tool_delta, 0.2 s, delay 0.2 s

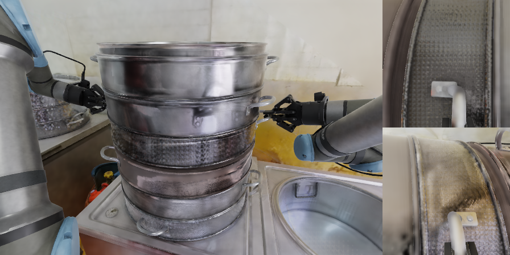R 278 228 638, -74 25 62, 27 96 -5, 11. L -327 224 750, 96 27 4, 27 -96 -7, 11. Camera 581, 0 40 92, 100 0 0

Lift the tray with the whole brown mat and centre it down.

R499503501501500498489 L499492502500500500489
